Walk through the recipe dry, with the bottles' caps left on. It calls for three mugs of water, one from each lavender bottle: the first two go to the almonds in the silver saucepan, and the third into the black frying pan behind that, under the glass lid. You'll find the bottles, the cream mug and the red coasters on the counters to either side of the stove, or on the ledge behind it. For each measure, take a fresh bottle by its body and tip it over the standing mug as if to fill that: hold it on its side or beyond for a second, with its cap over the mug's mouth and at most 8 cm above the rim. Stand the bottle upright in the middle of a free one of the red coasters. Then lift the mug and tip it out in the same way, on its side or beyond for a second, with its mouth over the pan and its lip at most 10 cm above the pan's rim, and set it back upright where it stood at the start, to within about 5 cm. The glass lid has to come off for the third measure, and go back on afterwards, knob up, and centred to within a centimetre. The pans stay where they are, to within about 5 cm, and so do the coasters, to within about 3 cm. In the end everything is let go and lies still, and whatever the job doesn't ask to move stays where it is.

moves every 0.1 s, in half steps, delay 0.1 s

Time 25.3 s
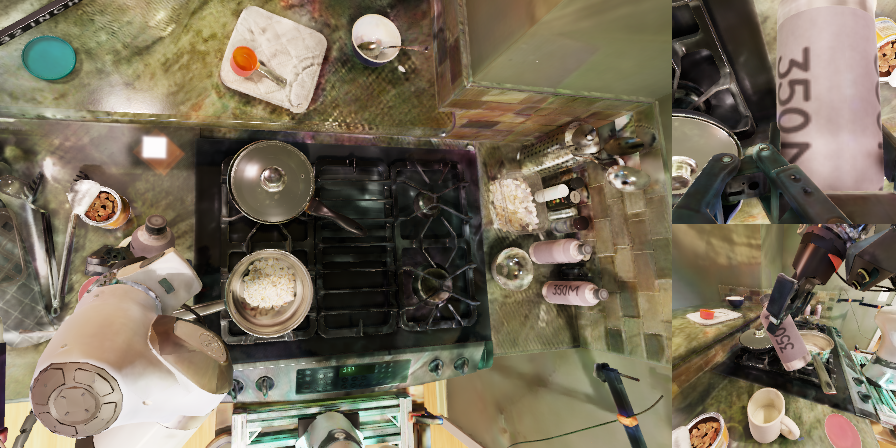C575 R456671259491593536403484517065e547594151

R425542489451504513490
R429544491451502513490
R434544490452502511490
R439548492452502511490
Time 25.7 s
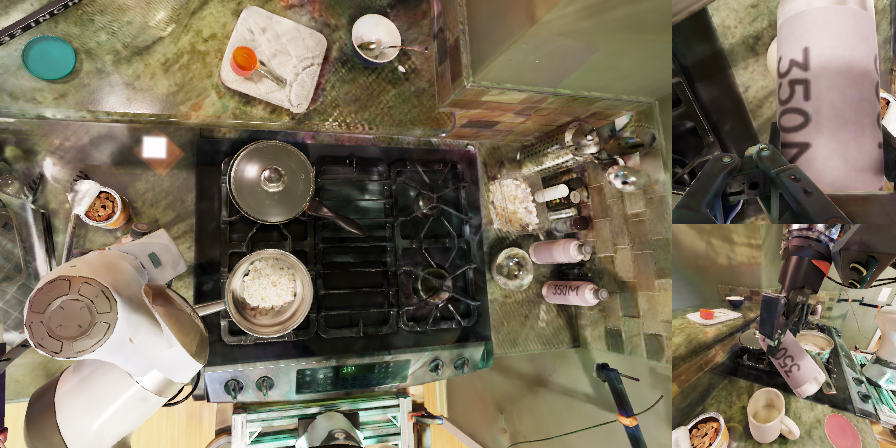C575 R446678253483598507405482524065e538597159

R447550495453502509490
R456550498451502509490
R463552498449502506490
R467552497448500503490
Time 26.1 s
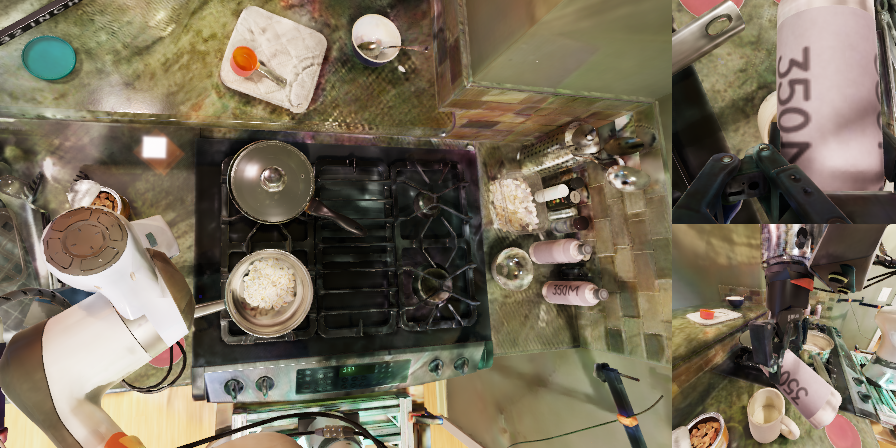C575 R440686248478596482406484529065e531602167

R467554497449500502490
R468552495451498500490
R472548497456498500490
R475542500463498498490
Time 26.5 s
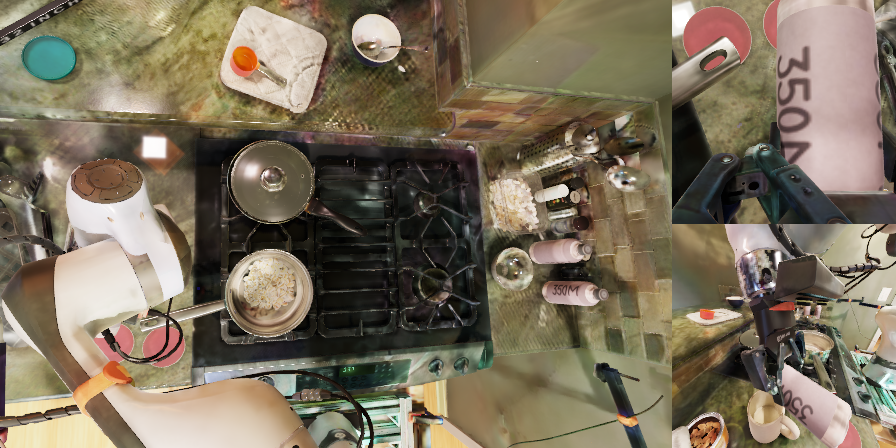C575 R437693244477588458406491532065e524608176

R480528508475500498490
R485522507480500497490
R490516505482500498490
R492516504482500498490
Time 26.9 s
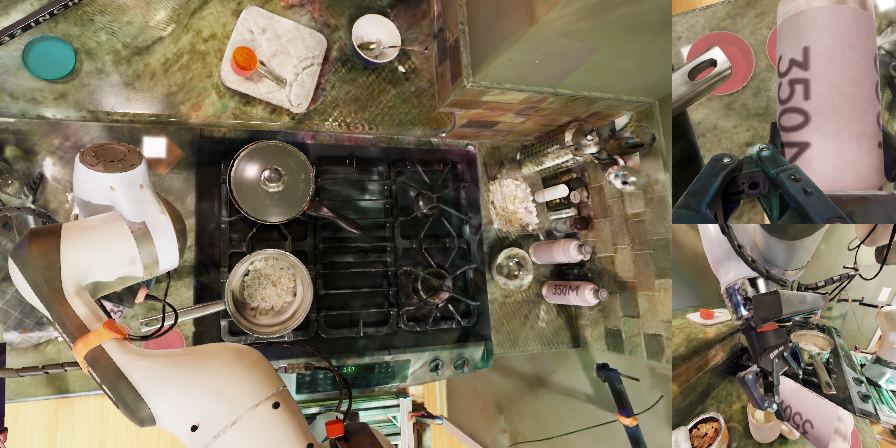C575 R436697242479582447405495531065e520614182

R494518504482502498490
R494520504482502498490
R494522504482502498490
R494520504484502497490
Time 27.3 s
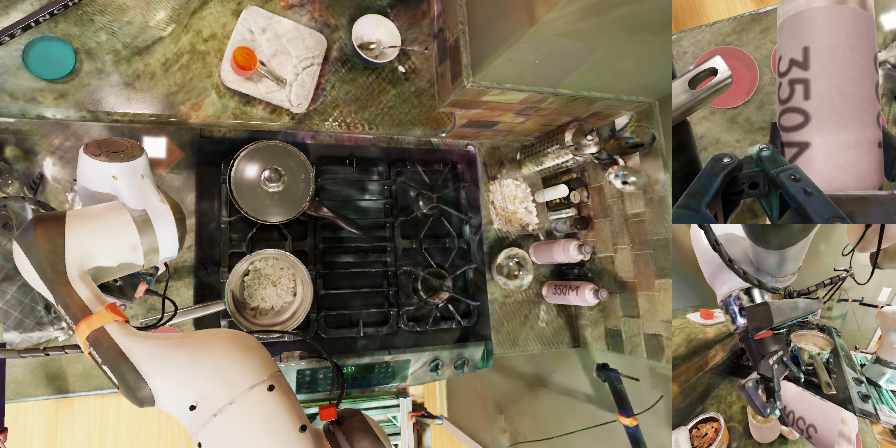C575 R435698240479578442405497530065e519617185

R495514509489502496490
R495510513492504497490
R495506513496504499490
R497504514496504499490
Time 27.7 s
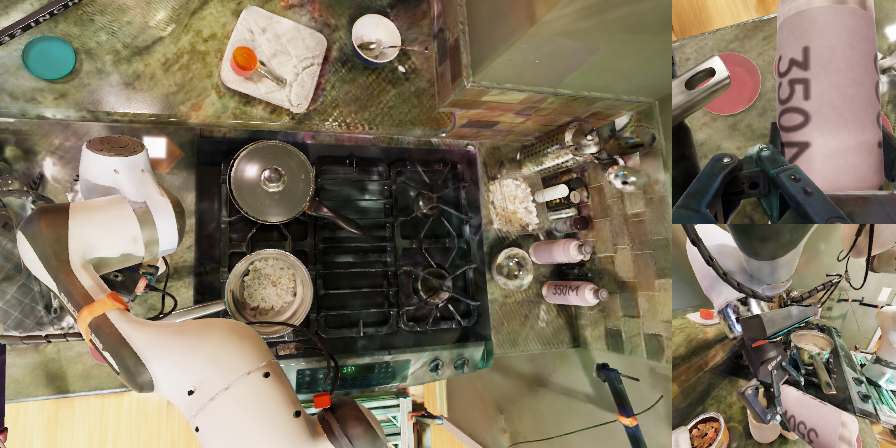C575 R435700239480576438404499529065e518620188

R498504512497504497490
R498504512497504497490
R499506508
R499504504
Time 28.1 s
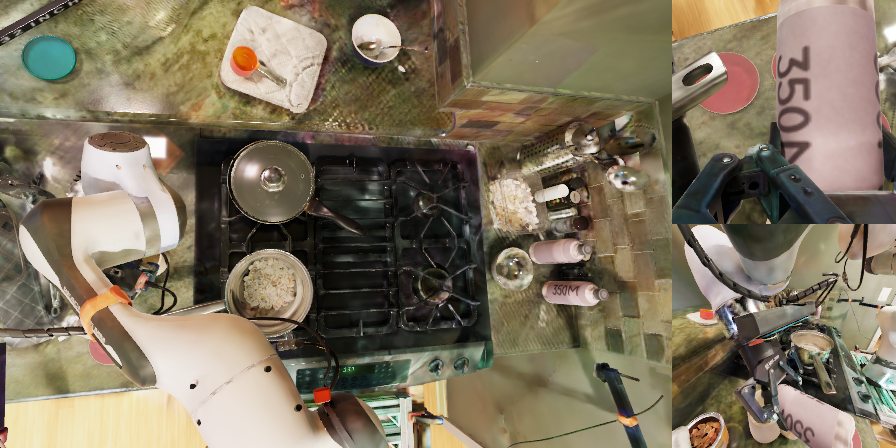C575 R435700241480575437405499530065e518621189

hold
hold
hold
hold
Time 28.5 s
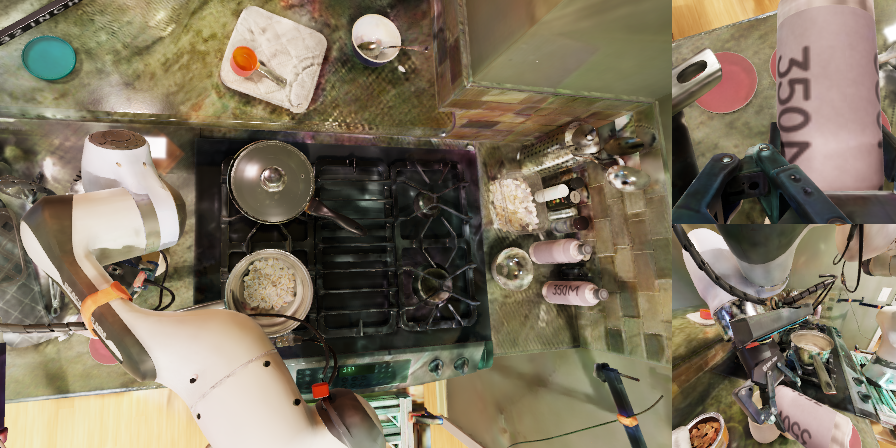C575 R434700241480575437405500531065e518622190

hold
hold
hold
hold
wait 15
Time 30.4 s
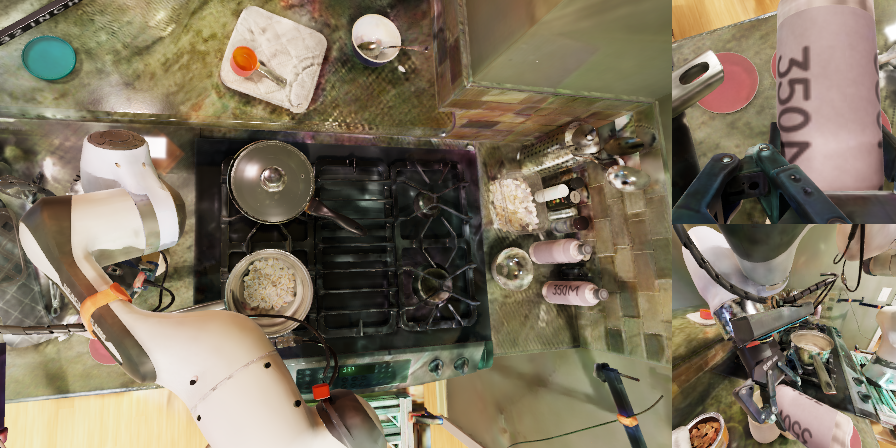C575 R435700241480575437405500531065e518621189

hold
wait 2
R498476506515500505490
R497452508528498512490
R501430503542498514490
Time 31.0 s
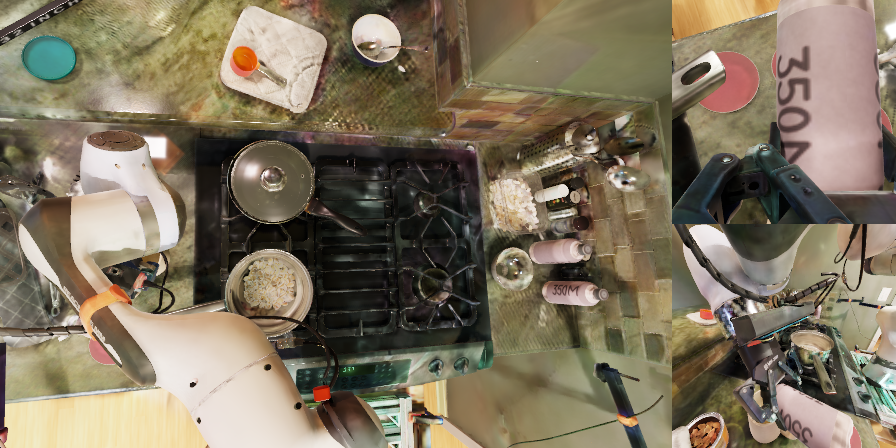C575 R435699241480577439405499531065e519620188

R507416492550496515490
R515420475552494514490
R521430463553492512490
R525446451554490510490
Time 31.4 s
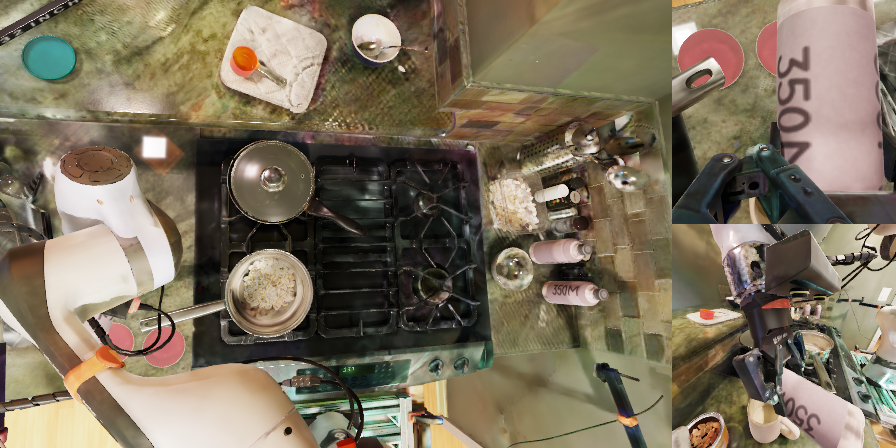C575 R434687242476588458405487527065e525608176

R527460446554490508490
R526470443554490504490
R524476441554490504490
R519482439554492502490
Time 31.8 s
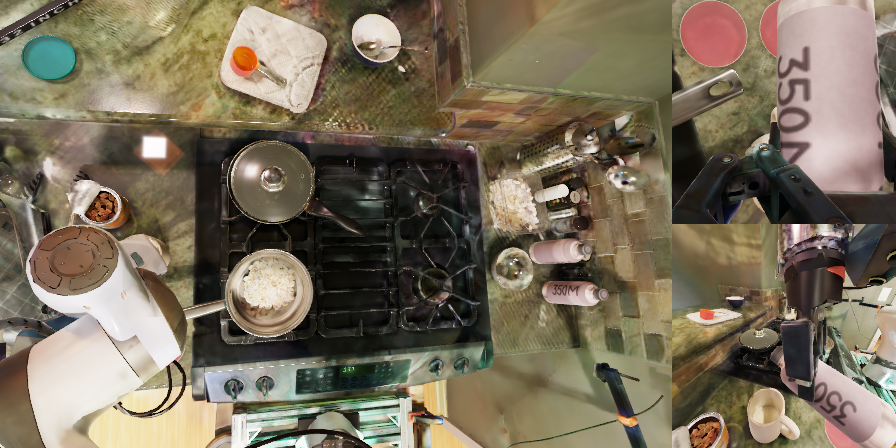C575 R437680235476595482404479517065e536598160

R514488439553494499490
R509492442553494499490
R502496446554494497490
R498500451554496497490
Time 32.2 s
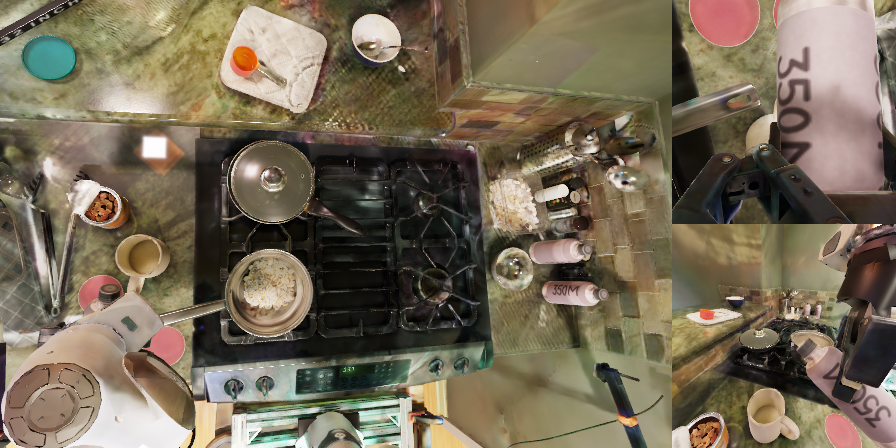C575 R439679226478597507403478506065e547594147

R492502455554496497490
R489506458552494497490
R487508464552494497490
R487512470552494497490
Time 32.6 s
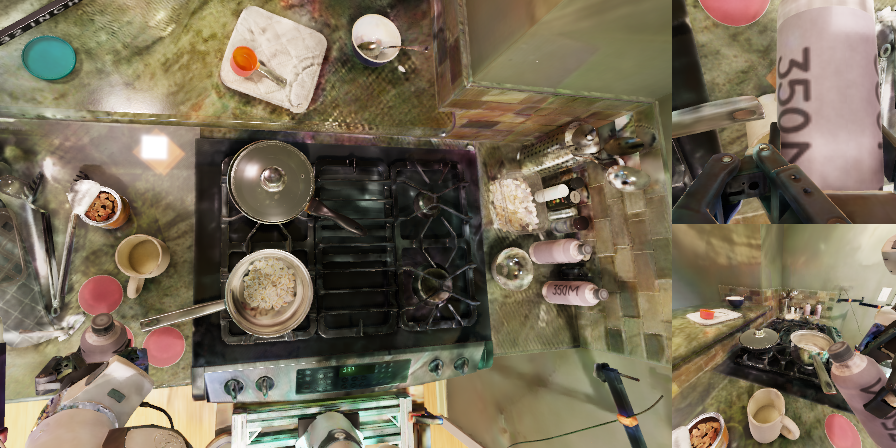C575 R439681218482593533402483496065e553593139

R485514476551494498490
R481520481551492498490
R475524485551490500490
R465530492551490500490
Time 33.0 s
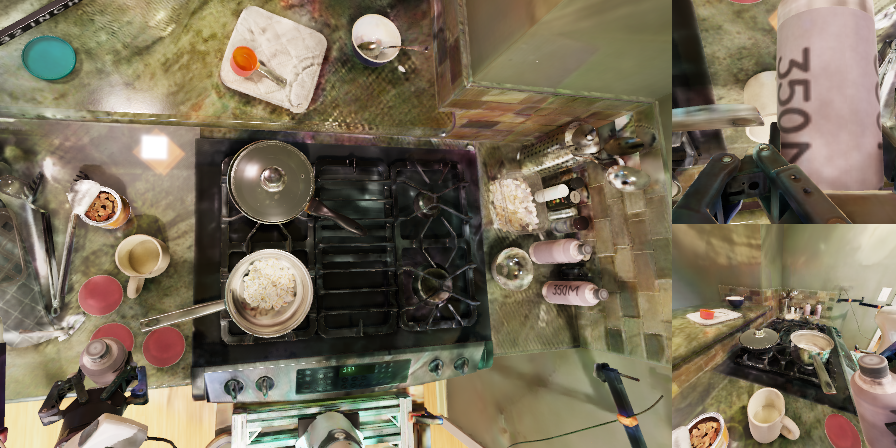C575 R439686213484579559401491486065e552593134

R453536497549488500490
R432544506546490501490
R416552516544492500490
R420540519531496502490
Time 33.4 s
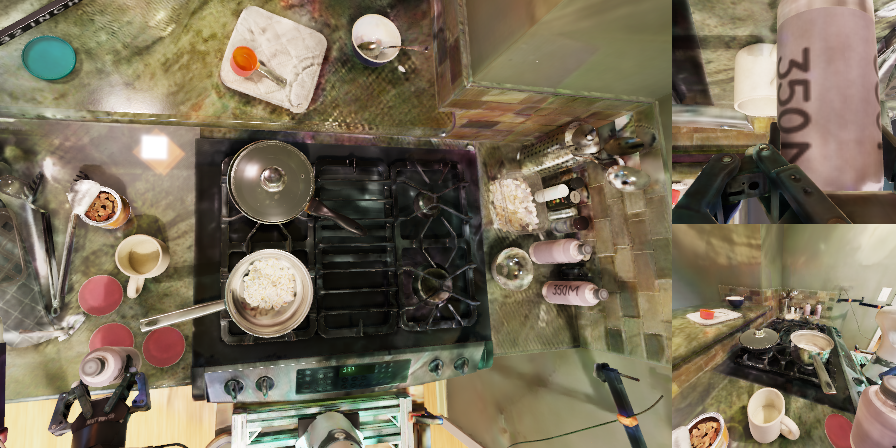C575 R437692211482563576402498479065e548594134

R418542518520498505490
R421540522511498506490
R427540522508500507490
R435538518504500506490
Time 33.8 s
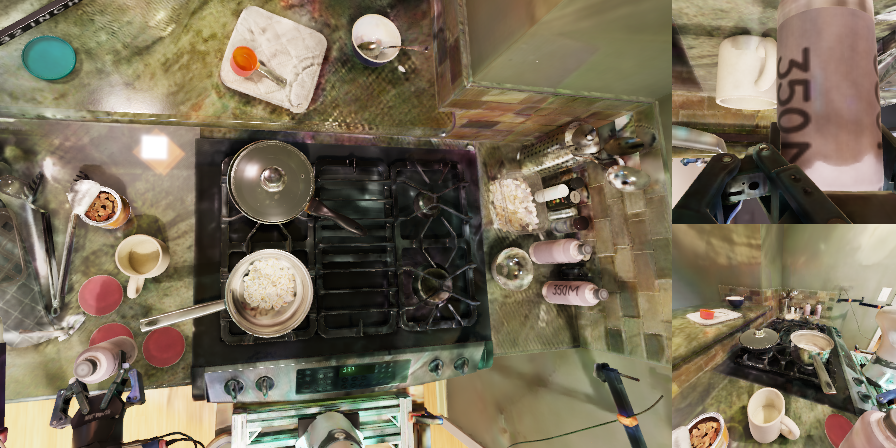C575 R432699212480552583403503476065e539595142

R442526514502502507490
R450520510500502506490
R455514508499502508490
R458514505499502508490
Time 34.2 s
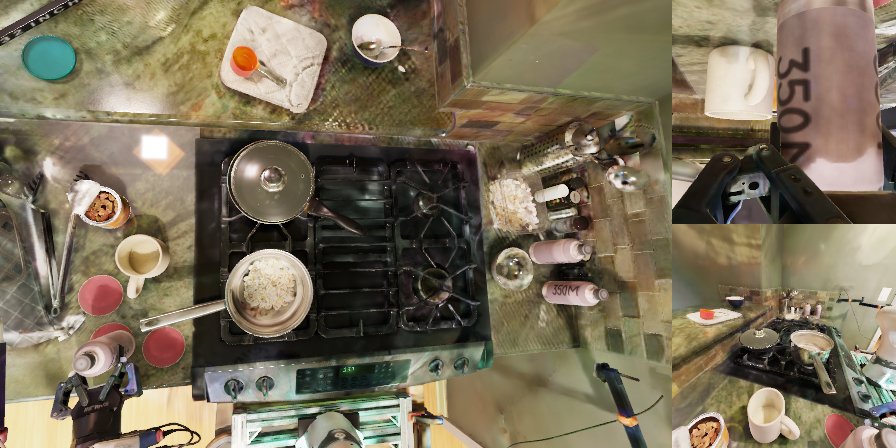C575 R429705214480551584403503475065e533596148

R461512504497502508490
R463512504498502506490
R463512504498502506490
R463512504500502506490
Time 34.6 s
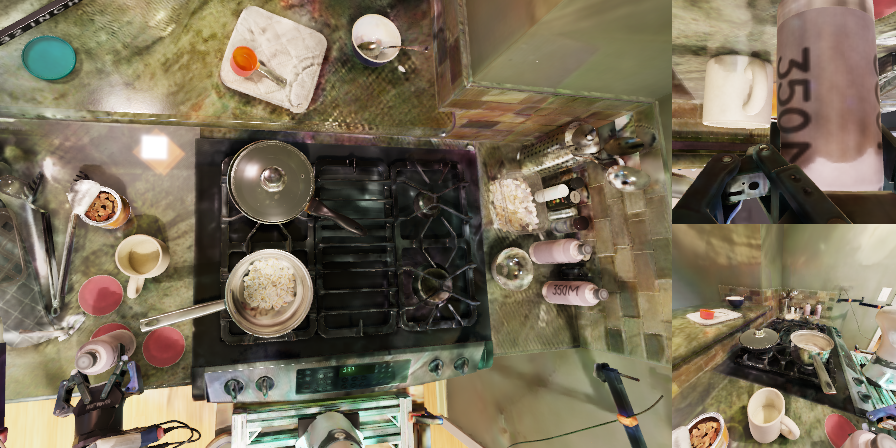C575 R429708214480551584403503475065e531597150

R463508504500502506490
R463502504499502508490
R462496506497502508490
R462494506497502508490
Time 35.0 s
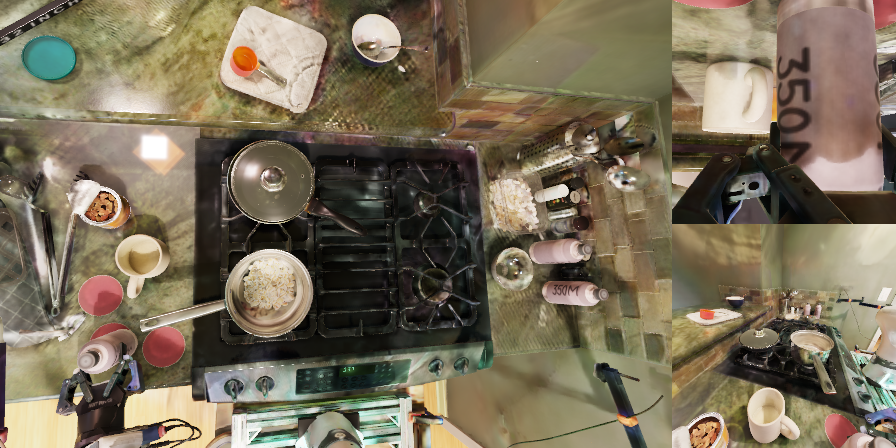C575 R429710214480550584403503475065e530598152

R462492506498502506490
R465494505498502506490
R469496504498502506525
R478500503499502504525
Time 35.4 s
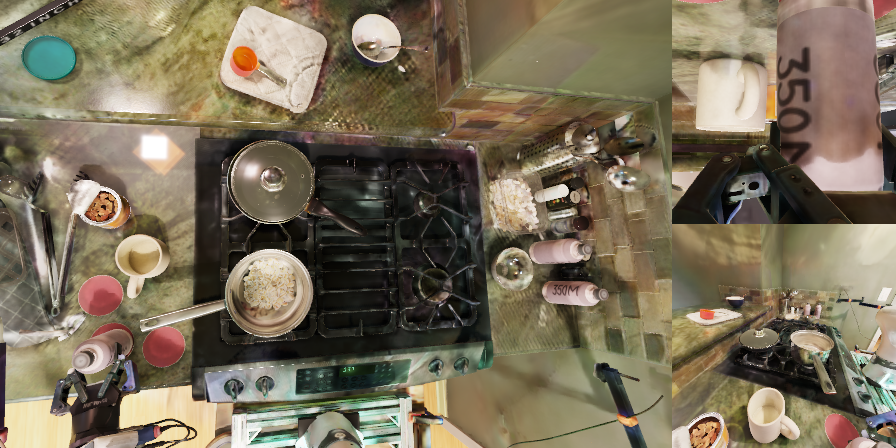C575 R426709214479550584403501475065e529598152

R489502502499502502525
R497502501500500500518
R502502501500500500508
R506500502
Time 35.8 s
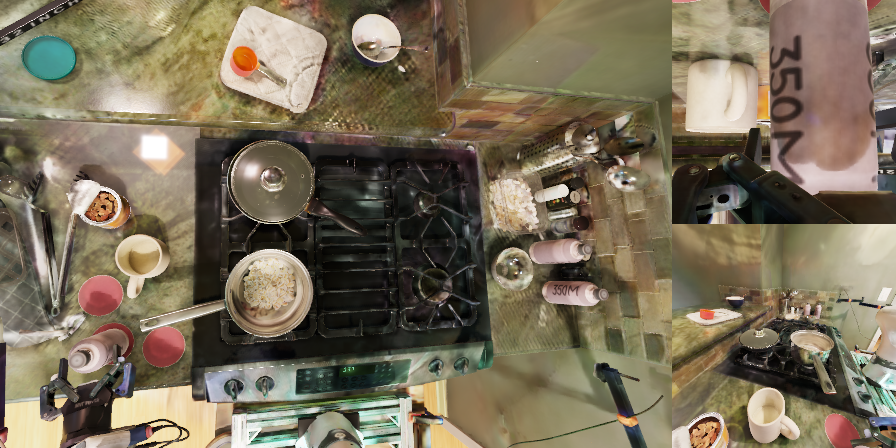C575 R423709214479551584403500476090e527599154

R506498502
R506498502
R504498499
R504498499
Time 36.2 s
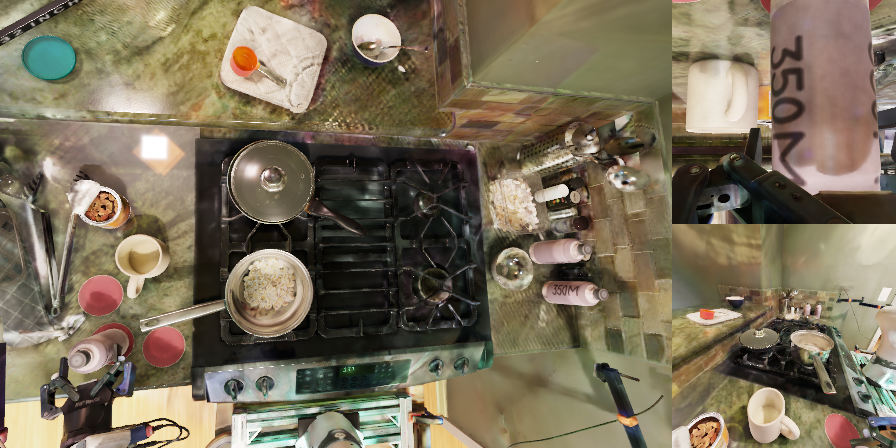C575 R423709215480550584403500476090e527599154

R505500498
R505500498
R505500498
R504500499
R504498499
R503498499
R503496499
R503496499
R502496501
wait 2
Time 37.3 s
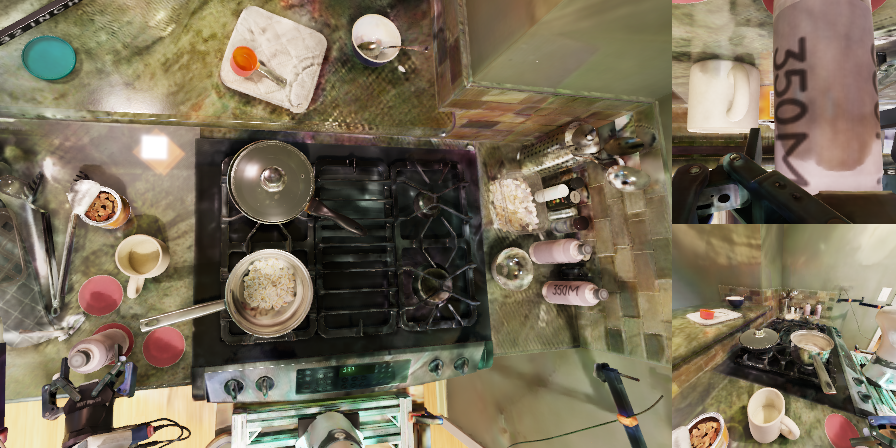C575 R424709214480550584403500476090e528599154

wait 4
R505486474
R511472449
R521458425
R532450412496500499500
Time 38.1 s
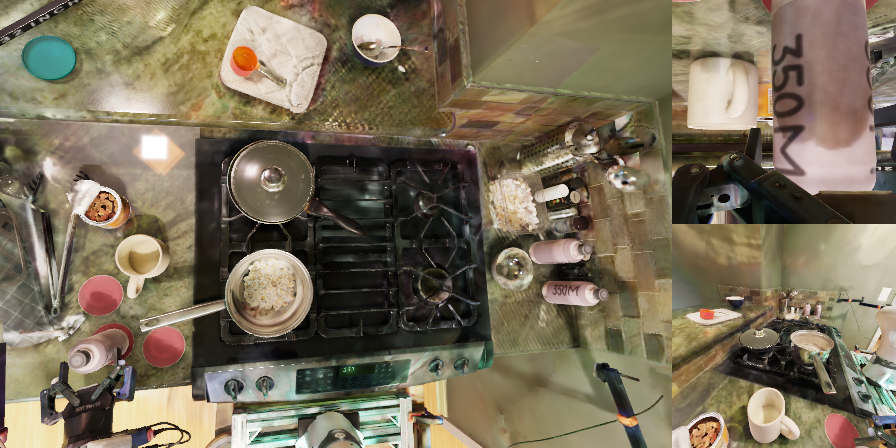C575 R424707210479550584403499476090e530598150

R538446407
R568430426487500494460
R593416445475502492460
R602398492465506492460
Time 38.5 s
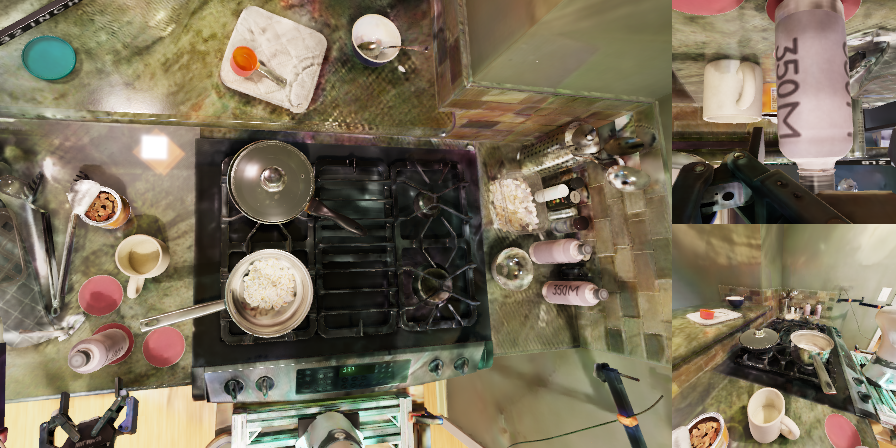C575 R429701199480554582403499477081e538595141

R600382530460508495470
R576396556459508497481
R555420563457506496492
R534452556461504495500
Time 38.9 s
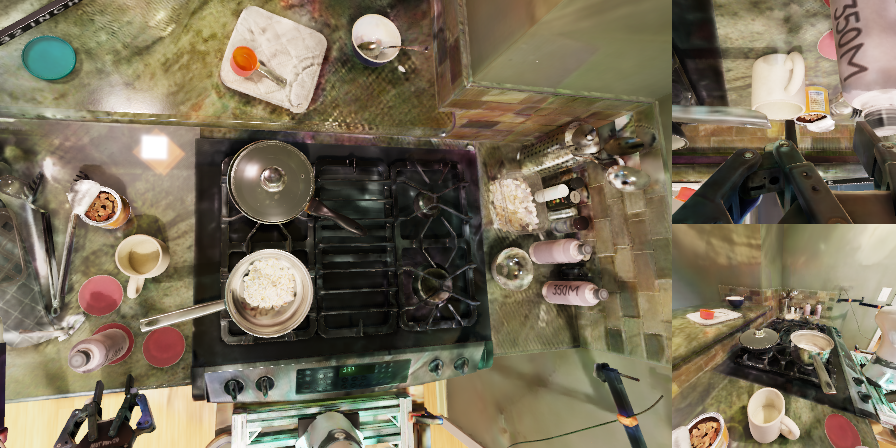C575 R443685205487569571401498484045e556594127

R515480560460502493500
R501494566458502492500
R491500569458502492500
R486508578456502491500
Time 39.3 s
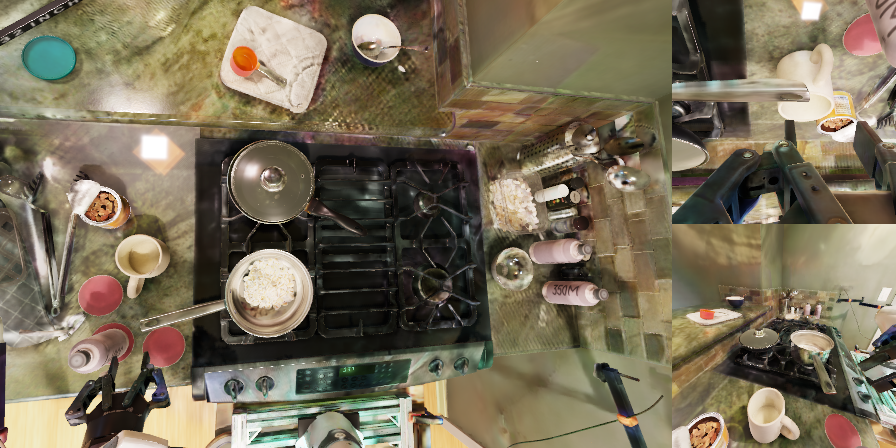C575 R450679215490580559401496489046e560594129

R482516583457502490500
R480520582458502488500
R477524585456500487500
R477528587455500489500
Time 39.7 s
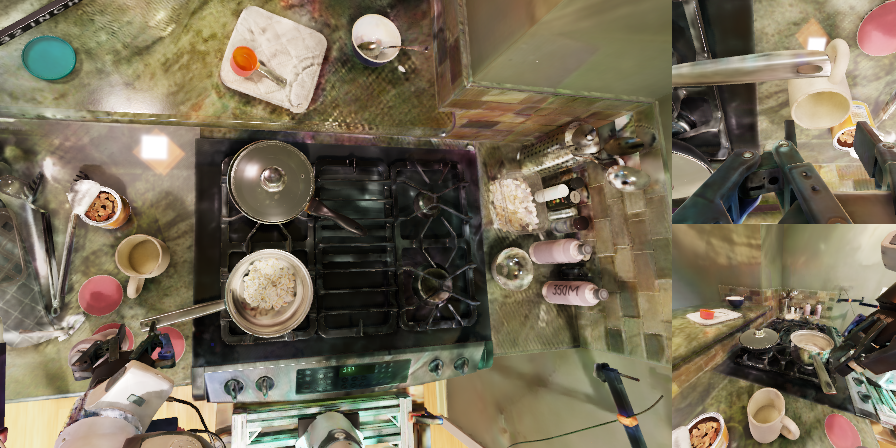C575 R452679228493590544400496493046e555593137

R476530589455500489500
R475536591456500491500
R475540593456500491500
R476542589458498492500
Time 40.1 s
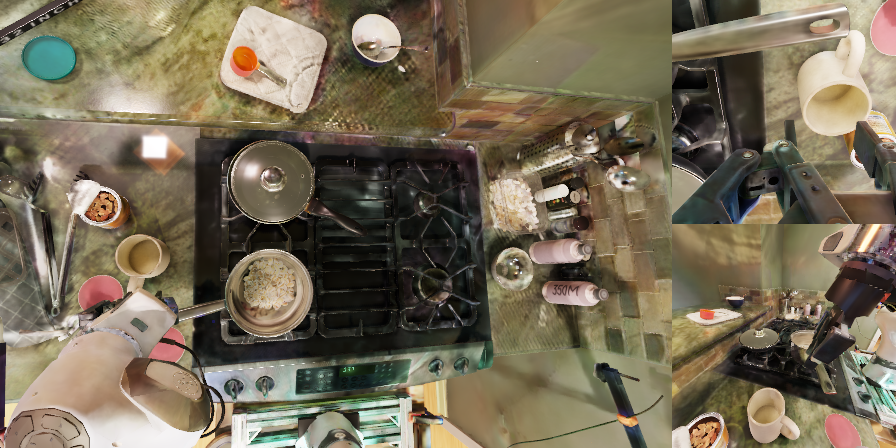C575 R453682243497597524400498496046e546594149

R474536569467498493500
R473542554472496495500
R473544537474496495500
R476544528476496496500
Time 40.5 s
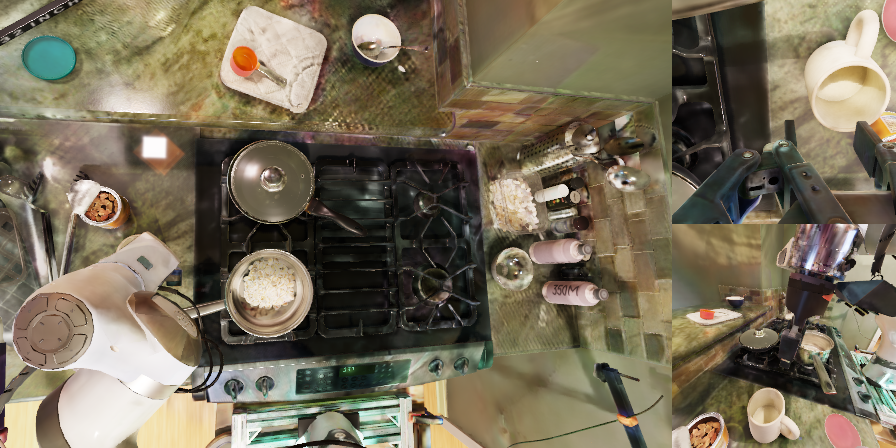C575 R453686252499599514400499498046e538597158

R480542523480496497500
R481538519482494498500
R482532515484494499500
R483530511484494499500
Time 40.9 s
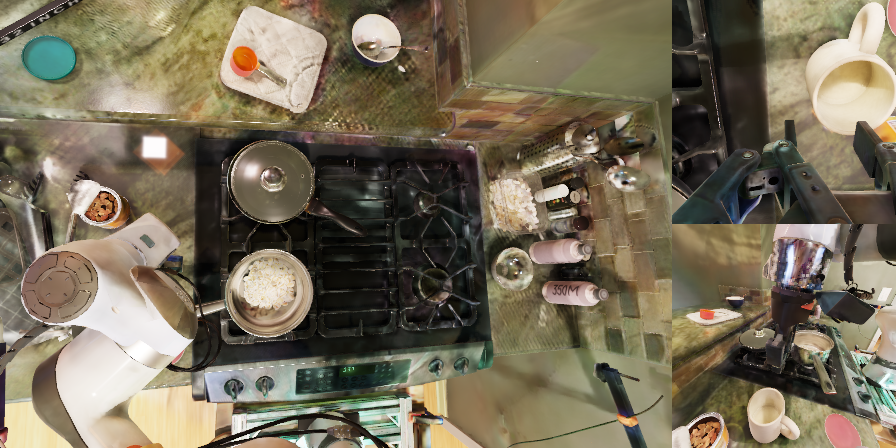C575 R453690256500600508400500499046e534599163

R484528509484496499500
R484528509484496499500
R482528509485496499500
R484524505488494498500
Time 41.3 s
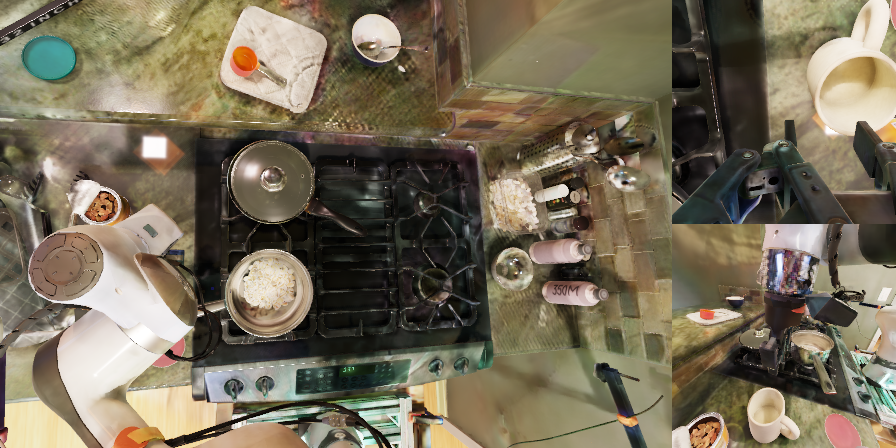C575 R453693258500600505400500499046e532601166

R483520501488494498500
R484516497490494499500
R482514496490494499500
R485514495490494499500
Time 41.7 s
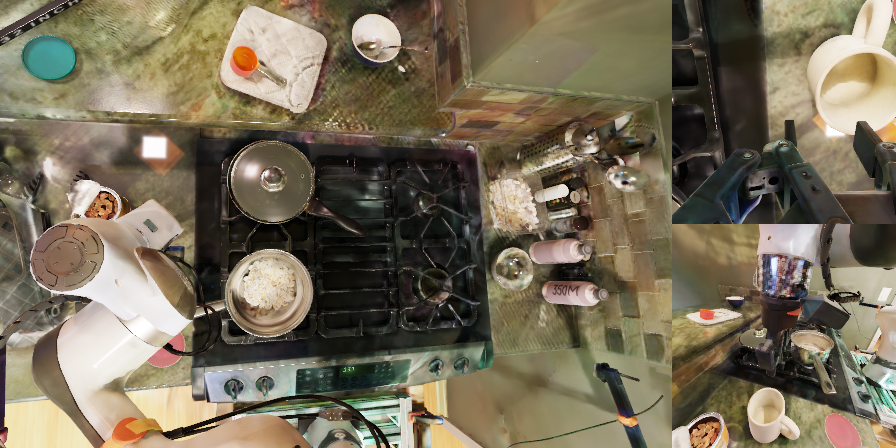C575 R453694259500600504400500499046e531602167

R485516495490494499500
R486514497492496499500
R487512500494498500500
R494506500
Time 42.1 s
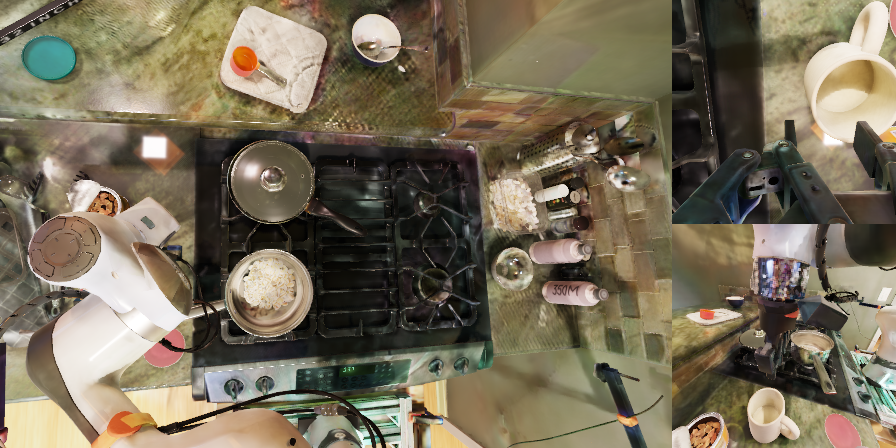C575 R451695259500600500400500497046e530602169

hold
hold
R501496496
R501496496
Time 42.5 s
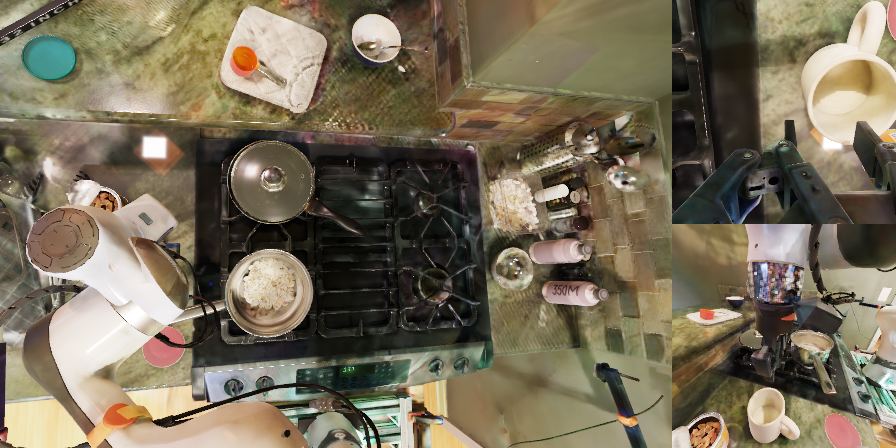C575 R450696259500600499400500496046e529603170

R503498497
R503498497
R503498497
R503498497
R503498497
R503498497
R503498497
R503498497
R503500497
R503502497
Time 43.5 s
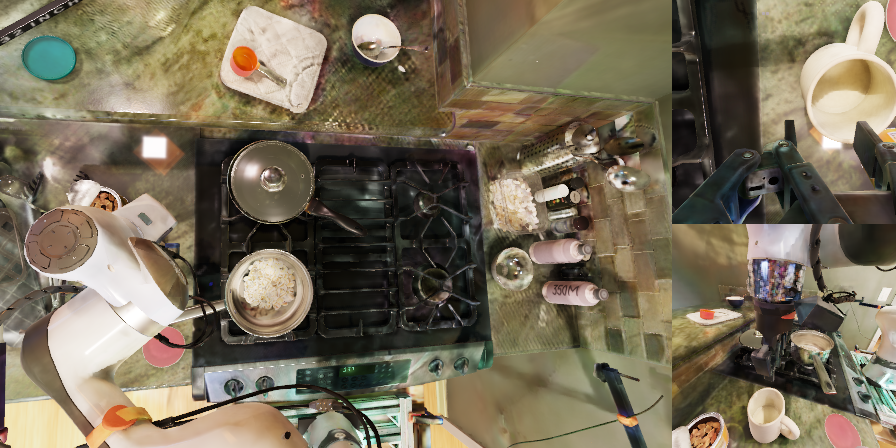C575 R450695259500600499400500496046e529603170

R501502496
R501504496
R501502496
hold
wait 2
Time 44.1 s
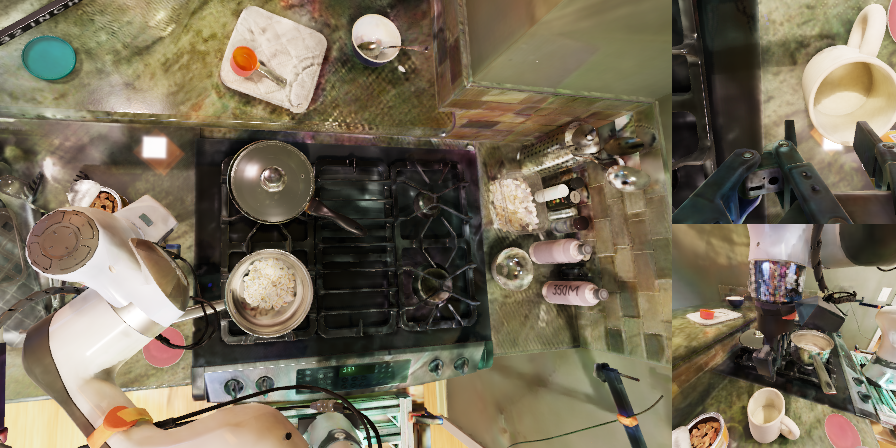C575 R451695259500600499400500496046e529603170

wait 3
R499532504
R500562506
R499582508
R496576511
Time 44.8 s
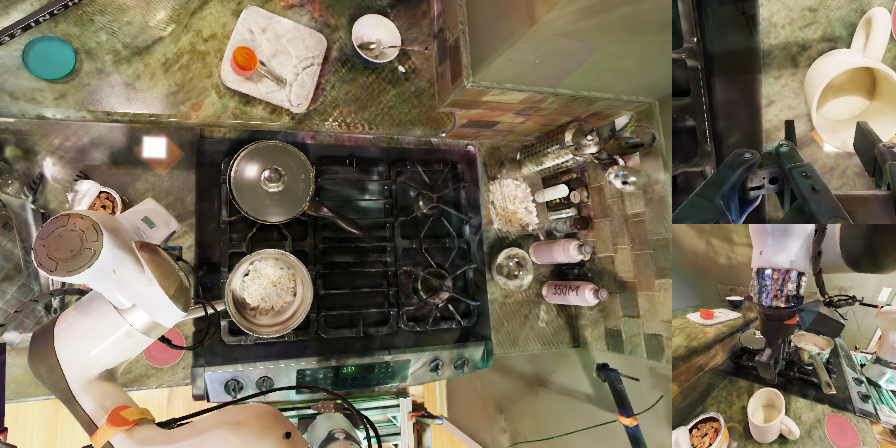C575 R452700258501600499400500496046e529603170

R495572513
R495560515
R495554515
R495546515
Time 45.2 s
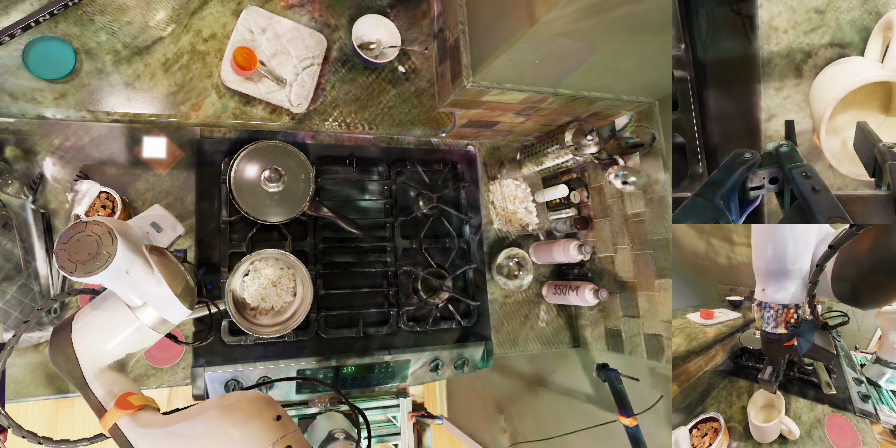C575 R452709257501600498400501496046e527605171

R493540514
R493534514
R493530514
R493530514
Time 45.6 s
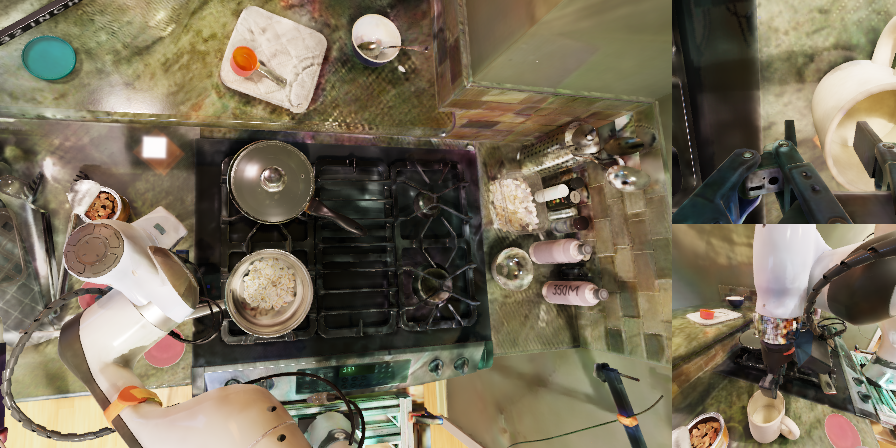C575 R452714257501600499400501496046e526605172

R493530514
R493530514
R493524514
R493518514
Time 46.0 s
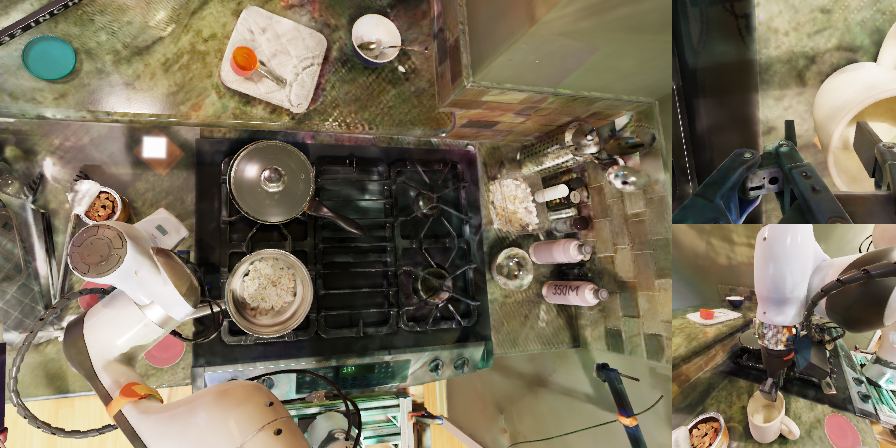C575 R452716257501600499400501496046e526606173

R493512514
R493510514
R495508513
R496506511
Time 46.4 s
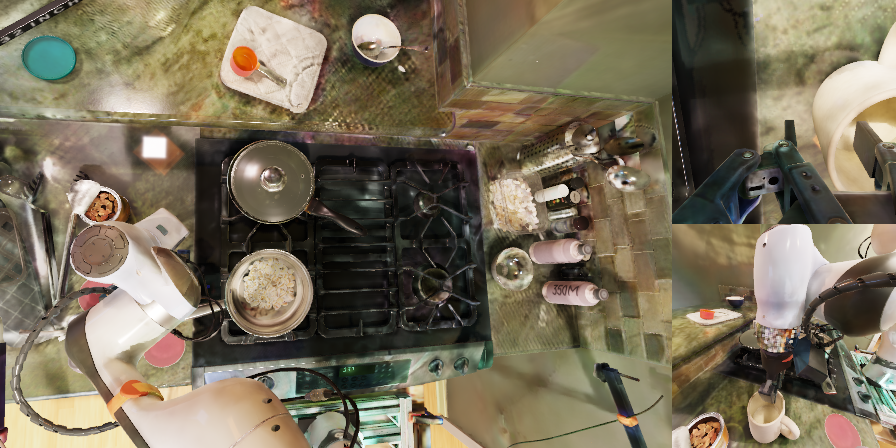C575 R452718258500600499400500497046e525606174

R495504509
R494500506500500500460
R494498504500498500460
R495496502500498500460
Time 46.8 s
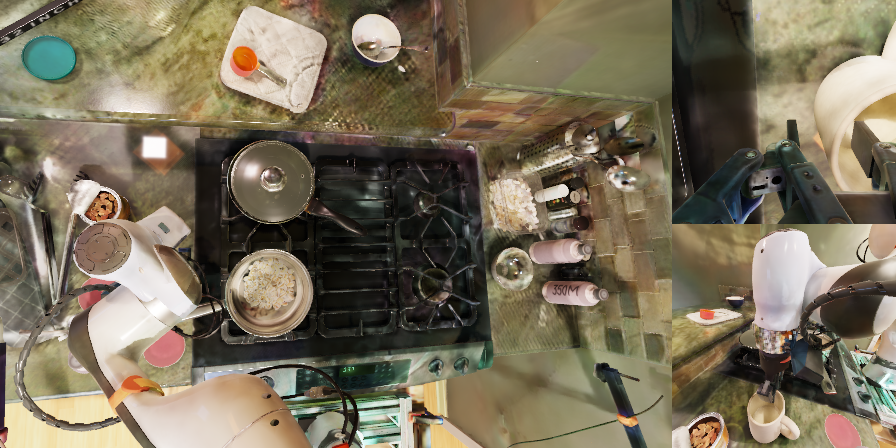C575 R451719259500600500400500497032e525607174

R498498499500498500468
R501498498500500500479
R501500498500500500489
R503500499500500500492
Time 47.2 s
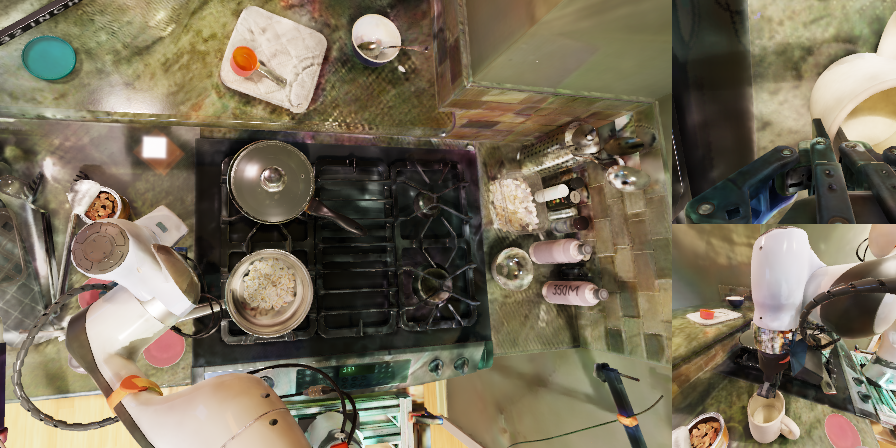C575 R451718259500600500400500497007e525607174

R503500499500500500492
R503500499500500500492
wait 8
R503470499
R503440499
R517400506499490502492
R532364513501482504492
R556346521501468509492
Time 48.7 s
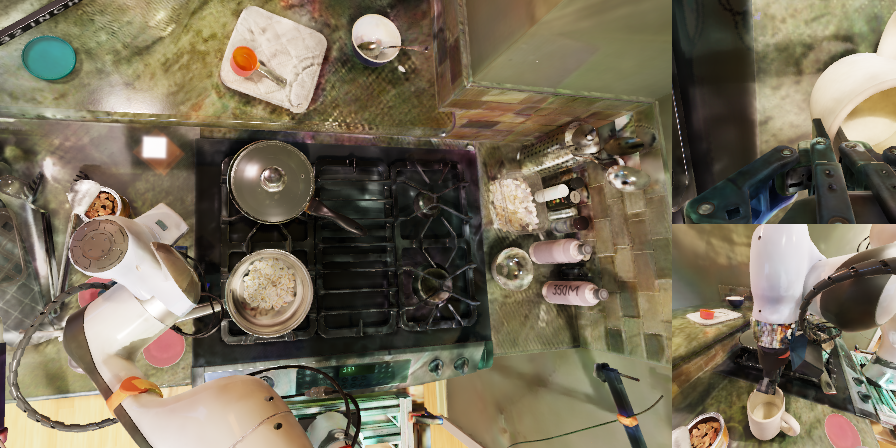C575 R452714260500600500400500495007e527606173

R574342525502460511492
R587352517502452511492
R594364509506448508492
R596378492509446505492
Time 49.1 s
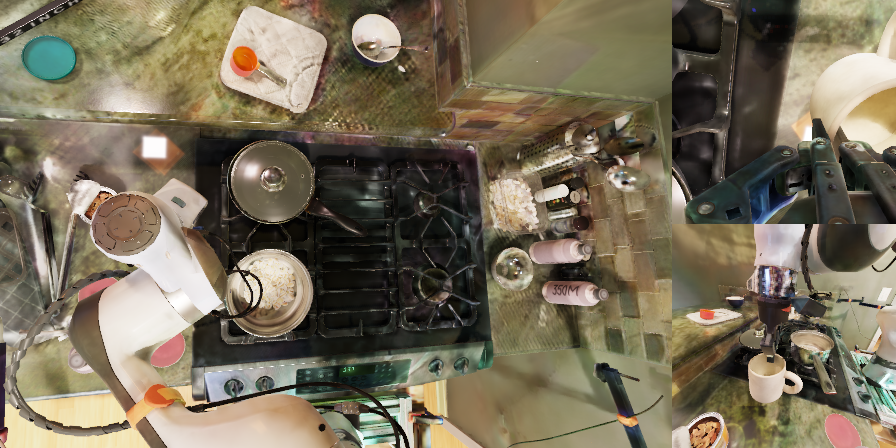C575 R462693266495600501403496476007e535601168

R596388478513446500492
R596400461518448496492
R596408453522450493492
R596418448530456487492
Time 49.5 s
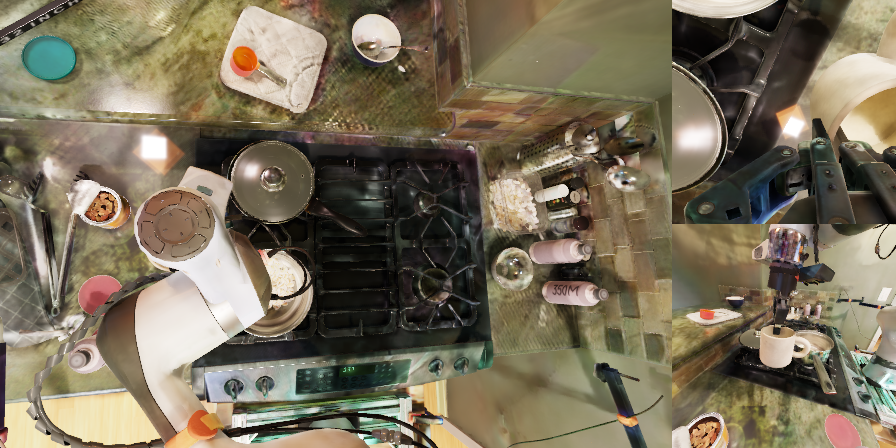C575 R477676266494600507414498449007e545596158

R595426450534460482492
R588438452539464477492
R581446456543468474492
R569454458544472471492
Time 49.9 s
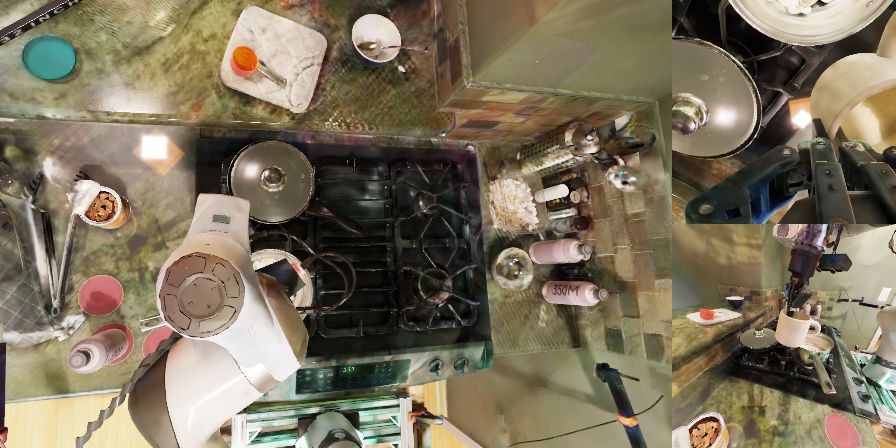C575 R488668261501598520424514437007e553593146

R562460460543476468492
R556462466543482466492
R554464472542486464492
R548466476542490464492
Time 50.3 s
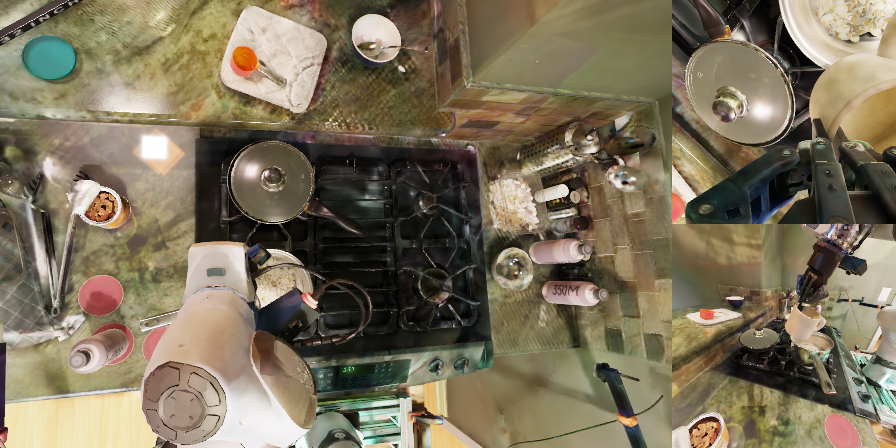C575 R498664255517590540438541433007e560593133

R545468479541492461492
R542470483539494460492
R541470484538498458492
R541470486536500457492
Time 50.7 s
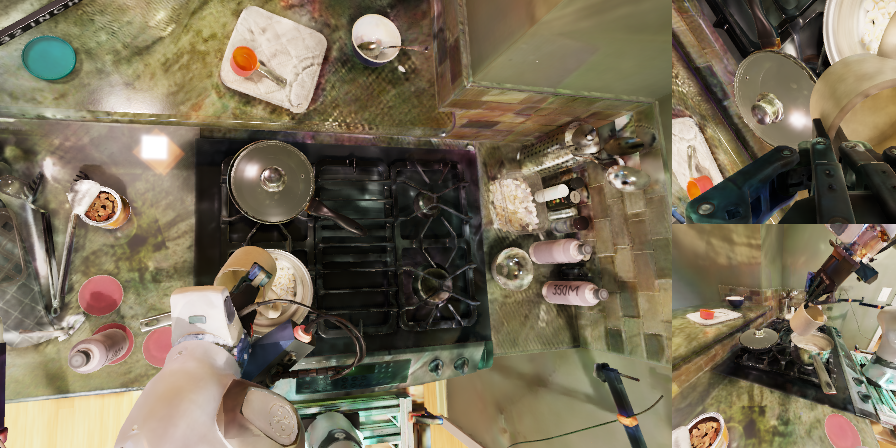C575 R502663252530579554451561438007e561594126

R539468486534502455492
R535468489533504452492
R533466490531506452492
R528468493529508451492
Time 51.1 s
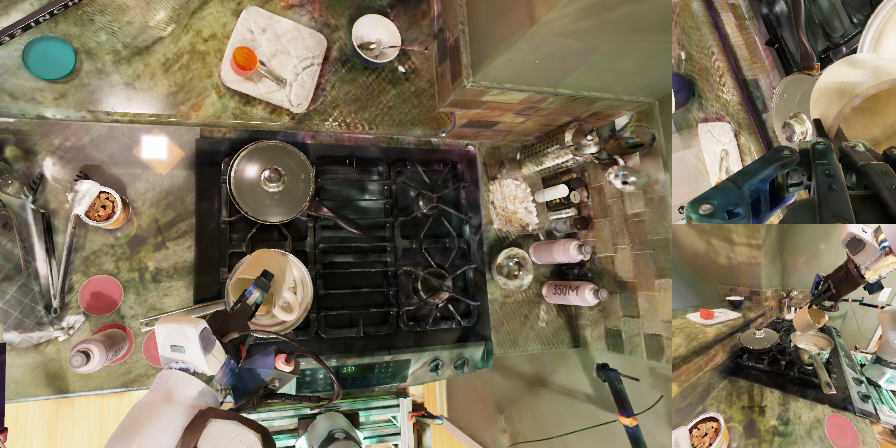C575 R507663249547561563467579448007e558595123

R522470497529510451492
R515474501528510450492
R509478505525512451492
R504478508523512451492
